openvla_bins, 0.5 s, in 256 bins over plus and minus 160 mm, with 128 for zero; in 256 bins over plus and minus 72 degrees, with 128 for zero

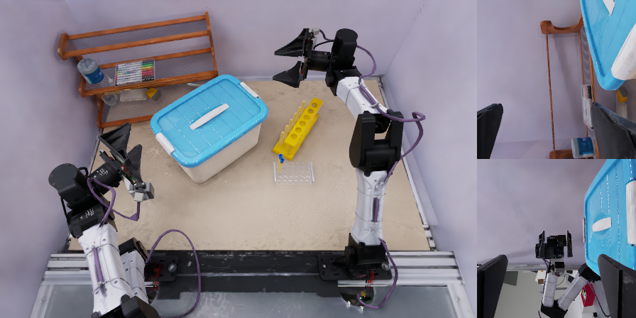R 117 -280 856, -98 -16 15, 5 50 86, 89. L -268 -49 741, 65 -65 39, 0 52 86, 88. Camera 898, -2 -50 -87

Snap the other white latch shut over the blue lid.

128 128 128 128 128 128 254 128 128 128 128 128 128 252
